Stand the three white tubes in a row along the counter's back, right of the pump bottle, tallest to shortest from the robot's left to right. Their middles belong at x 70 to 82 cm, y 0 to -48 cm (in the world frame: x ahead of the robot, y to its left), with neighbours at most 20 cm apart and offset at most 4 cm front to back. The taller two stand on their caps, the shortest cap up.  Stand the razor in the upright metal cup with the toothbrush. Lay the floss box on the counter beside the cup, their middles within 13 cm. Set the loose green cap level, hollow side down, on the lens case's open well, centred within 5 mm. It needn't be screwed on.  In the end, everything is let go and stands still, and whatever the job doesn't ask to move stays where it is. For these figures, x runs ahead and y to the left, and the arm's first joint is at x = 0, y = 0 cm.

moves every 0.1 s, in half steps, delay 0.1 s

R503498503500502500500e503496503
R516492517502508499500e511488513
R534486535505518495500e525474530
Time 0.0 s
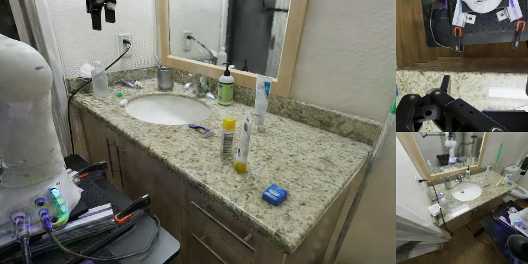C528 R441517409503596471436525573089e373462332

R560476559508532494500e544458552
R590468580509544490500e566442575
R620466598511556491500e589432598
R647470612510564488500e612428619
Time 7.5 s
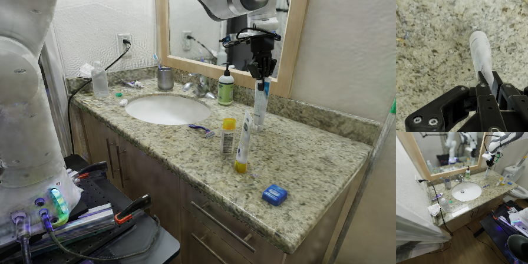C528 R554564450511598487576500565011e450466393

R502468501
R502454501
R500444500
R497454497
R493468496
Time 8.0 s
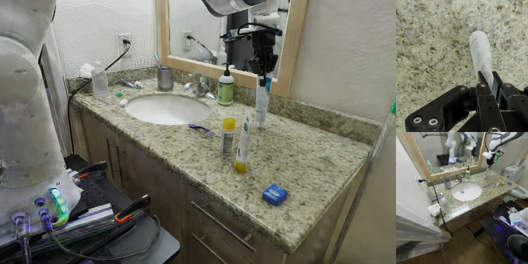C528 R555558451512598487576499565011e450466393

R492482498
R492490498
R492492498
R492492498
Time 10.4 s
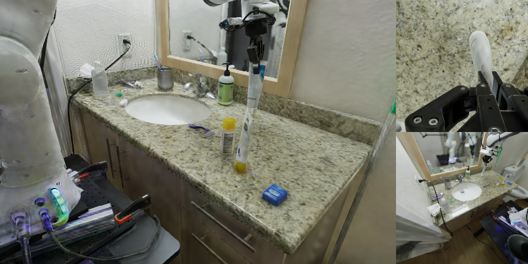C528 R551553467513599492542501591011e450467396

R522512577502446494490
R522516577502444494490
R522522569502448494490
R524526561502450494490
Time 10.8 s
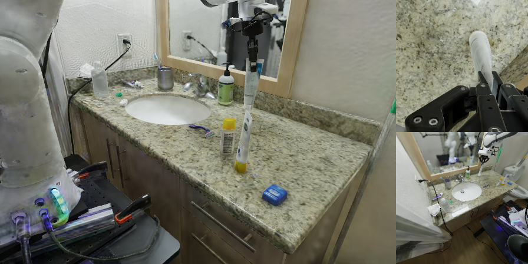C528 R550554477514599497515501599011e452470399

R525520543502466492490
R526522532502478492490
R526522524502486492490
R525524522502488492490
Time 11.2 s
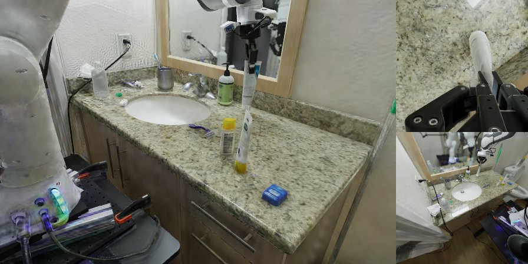C528 R550557483514599499500501600010e454473401

R524518517502492492490
R523518513500494492490
R524518509500496492490
R523520507500498492490
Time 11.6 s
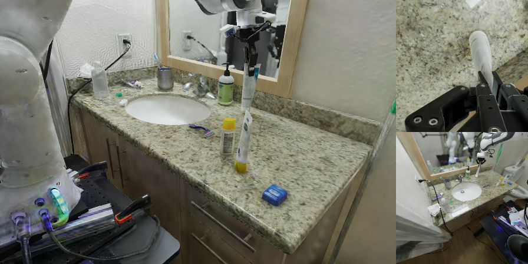C528 R550560484514599500498500600010e455475402

R523522507500498492490
R523522507500498492490
R521516506500498492490
R521510506502498492490
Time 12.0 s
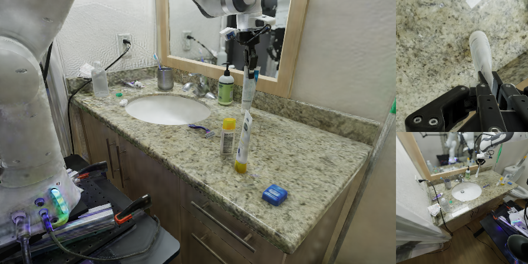C528 R550563485514599500497501600010e456475402

R522504504502500492490
R520502504500500492490
R520502504500500492490
R520502504500500492490
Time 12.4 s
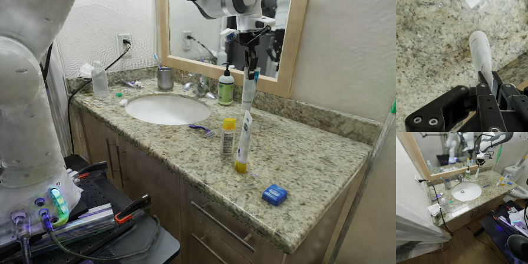C528 R551563485514599500497501600010e456476402

R516502502502500494490
R512504503
R506502500
hold
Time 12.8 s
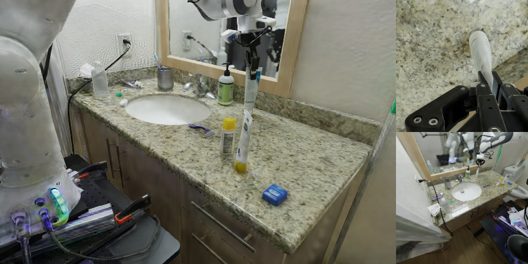C528 R553563485517599500496500600010e456476402

hold
hold
hold
hold
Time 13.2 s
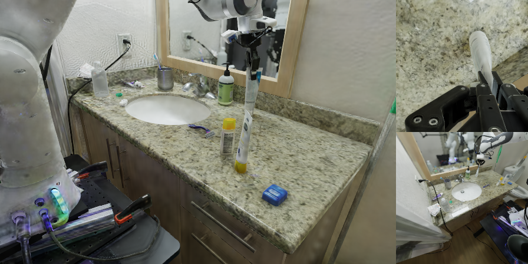C528 R553563485517599501497500600010e457476402

hold
hold
R500498500500500500530
R500498500500500500530
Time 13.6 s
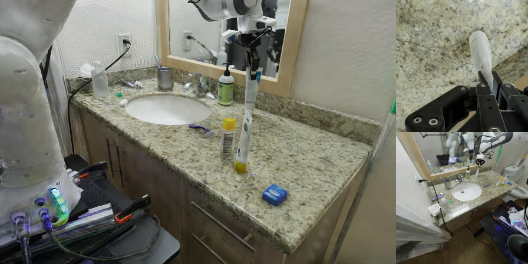C528 R553563485517599501497500600012e457476402

R500500500500500500528
R499502498498500499519
R494486498498500499510
R490468497
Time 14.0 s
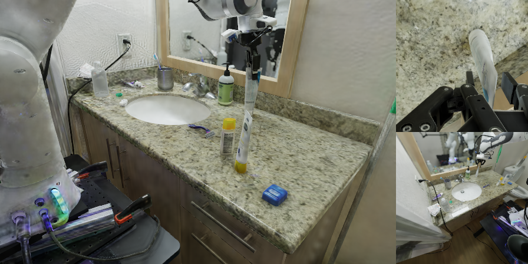C528 R554563485518598501497500600040e456476402

R484432498
R477400493
R474382490497500503513
R472374490497500503513
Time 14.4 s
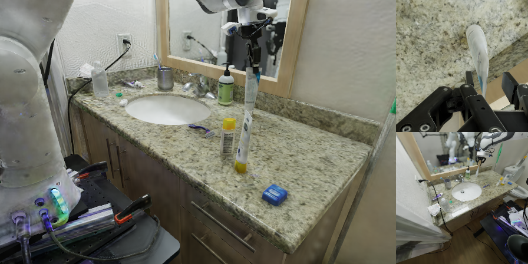C528 R553552486519598502497499600043e455474401

R473400492496500505514
R477426493496498505505
R480464496498498506500
R482488499498496506500
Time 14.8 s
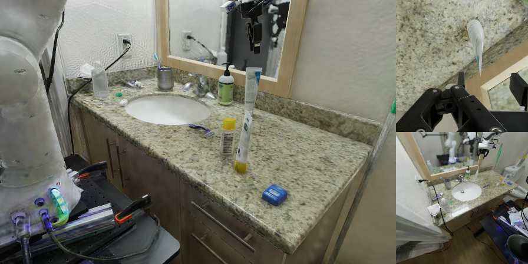C528 R552537485520598501498499600058e453471400

R484500499498496506500
R482502499498496508500
R482502499498496508500
R484502499498496506500
R485500502498496506500
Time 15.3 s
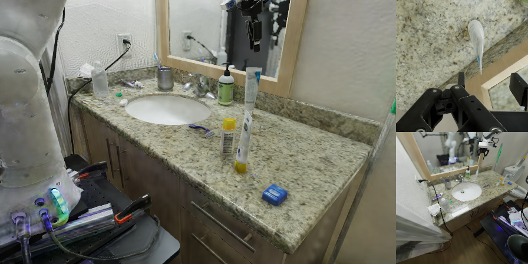C528 R551537485519598500498500600058e452471400

R489500501
R494498500
hold
R502500499
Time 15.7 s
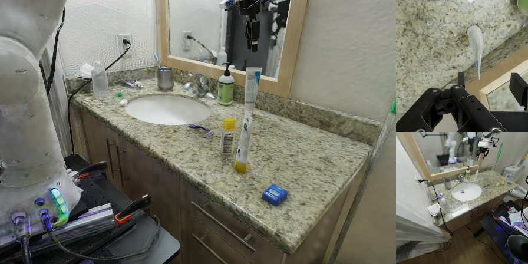C528 R549537485517599500497500600058e452471400

R504502499
hold
hold
hold
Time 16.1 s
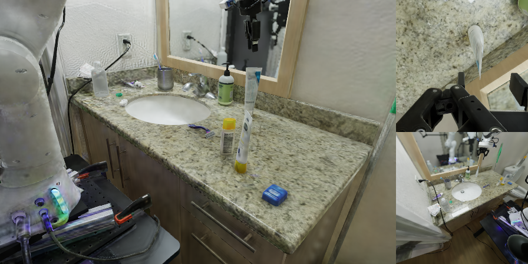C528 R550537485517599500497501600058e452471400

hold
R502502492500504500500e499496496
R507502469500514500500e494488486
R511504432500530500500e487474471
R509506388500550500500e476456452
R501508344500568500500e459436432
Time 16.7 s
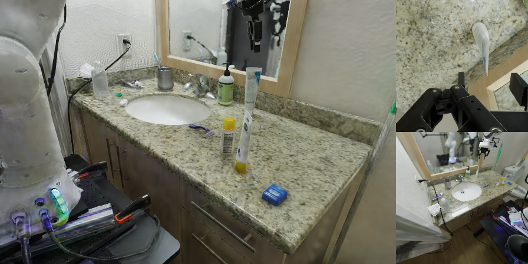C528 R553538479517599498506501600058e452470398

R489510306500582500500e441422415
R472514278501594498500e424412402
R451520262501602496500e407410395
R431530254502606494500e391412394
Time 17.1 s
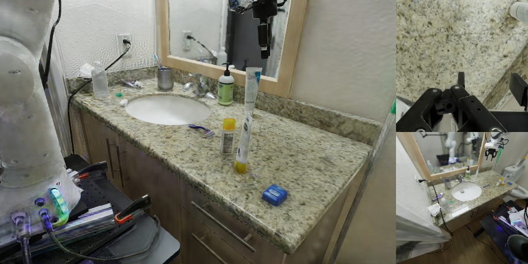C528 R555540449512599489548504588058e447462388

R412538255502608492500e379418397
R393544268502604492500e372428403
R381548290505600491500e369440411
R377548318505590491500e372450424
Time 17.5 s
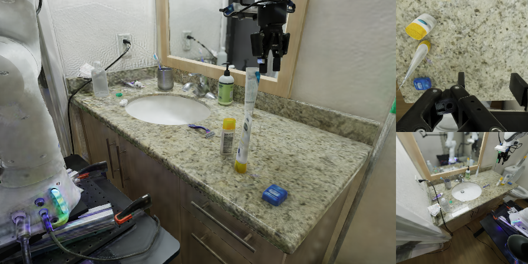C528 R546545413505598483586505551058e436454376

R380546352503578490500e381462437
R394540389503564490500e396472450
R420530431503544490500e417480464
R447520466503526490500e440488477
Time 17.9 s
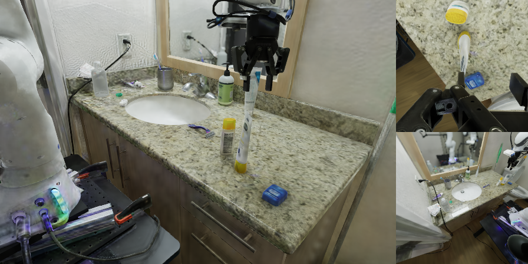C528 R533550392499598482598505519058e425449369

R468512489503514490500
R480510498503510490500
R485508500502506492500
R487508501502506492500
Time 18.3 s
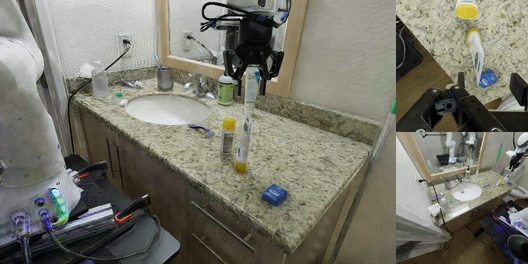C528 R530550391499598482599503515058e421448367

R489506501500504492500
R490506499500504494500
R490502499
R495500496
